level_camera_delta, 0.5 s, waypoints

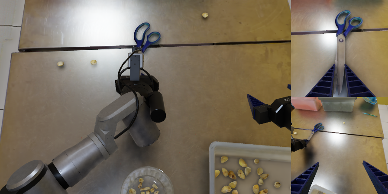R 302 632 291, -24 61 75, 96 4 27, 103. L -7 852 447, 0 62 78, 100 -1 1, 23. Camera 864, 2 92 40, 100 -2 0

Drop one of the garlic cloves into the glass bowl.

L498499502500501501517
